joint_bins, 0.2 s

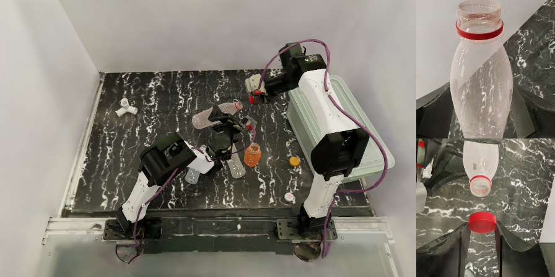R joints 11 109 113 -74 -45 -96, 397 -127 246, 10 74 -67, 88 25 41, 30. L joints -54 126 60 77 -45 58, 413 -17 150, 98 -14 14, 2 -64 -77, 60. Camera -171 19 944, 50 2 -86, 0 -100 -2

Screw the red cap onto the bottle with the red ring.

128 127 127 128 129 128 0 128 128 128 128 128 128 159
